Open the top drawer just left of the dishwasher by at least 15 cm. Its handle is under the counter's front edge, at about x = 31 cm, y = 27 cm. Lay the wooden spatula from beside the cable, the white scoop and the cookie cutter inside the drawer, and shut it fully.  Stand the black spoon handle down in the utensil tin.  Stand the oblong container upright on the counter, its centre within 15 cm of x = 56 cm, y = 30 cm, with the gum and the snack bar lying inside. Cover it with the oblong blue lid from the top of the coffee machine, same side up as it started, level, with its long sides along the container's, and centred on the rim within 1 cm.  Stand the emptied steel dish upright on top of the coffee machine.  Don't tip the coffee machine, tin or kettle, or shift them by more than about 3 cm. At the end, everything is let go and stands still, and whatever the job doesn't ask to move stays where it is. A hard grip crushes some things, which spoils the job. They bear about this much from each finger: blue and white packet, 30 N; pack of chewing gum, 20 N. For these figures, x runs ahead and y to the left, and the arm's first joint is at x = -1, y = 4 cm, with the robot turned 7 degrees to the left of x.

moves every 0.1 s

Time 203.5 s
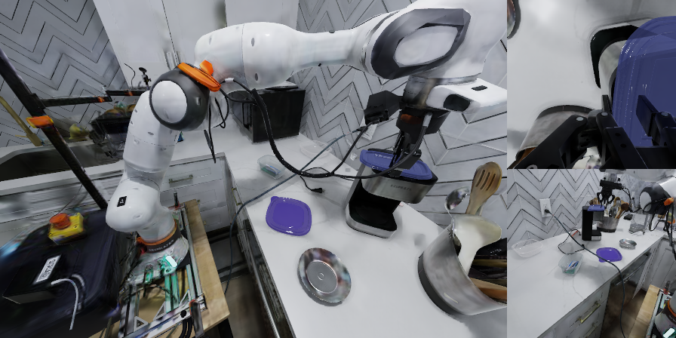C535 R590566331511599503554491584031e465524343

R497499497
R499499498
hold
hold
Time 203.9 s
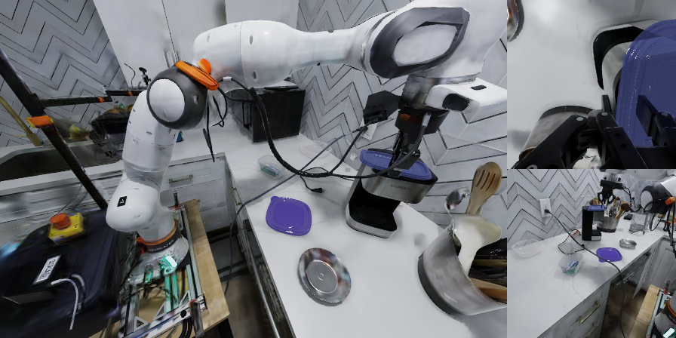C535 R589566331511599503554492584031e465524343

hold
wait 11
R501501499500500501469
R501501499500500501469
R501502499500500501473
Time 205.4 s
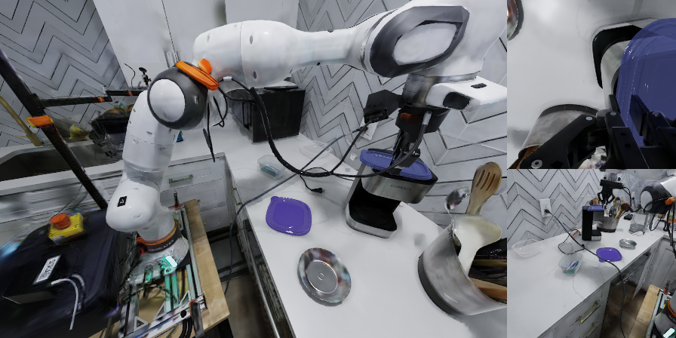C535 R589565331512599502553492584015e465524343

R500502499500500501482
R499502499500500501488
R499502499501500501488
R499502499501500501488
